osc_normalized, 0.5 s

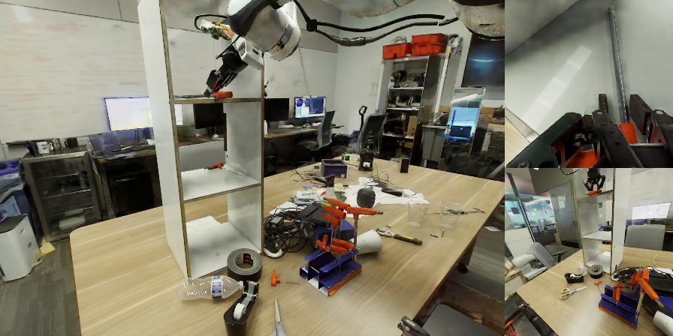R 816 61 634, 67 32 -67, 52 -84 13, 23. Camera 75 429 627, 78 -55 -29, -58 -81 -1

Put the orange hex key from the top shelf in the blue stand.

[0.037, 0.019, -0.049, 0.004, 0.004, -0.002, 0.44]
